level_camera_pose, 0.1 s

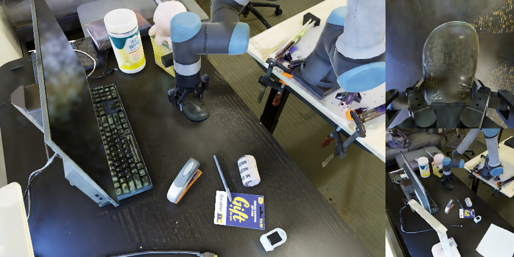R -22 661 559, 1 100 0, 86 -1 51, 64. Camera 718, -1 82 57, 100 2 0
R495665390501600500586499551064

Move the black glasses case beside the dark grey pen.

R496665384500600500594500535024
